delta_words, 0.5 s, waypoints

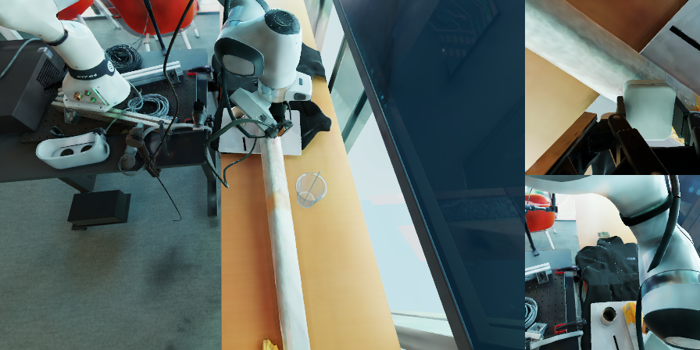R 27 618 472, -3 100 3, -65 -5 76, 44. Camera 763, 0 89 45, 100 0 0

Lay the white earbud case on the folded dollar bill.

R left 1 away 201 tipnear 1 ccw 13 tipright 2 close 40
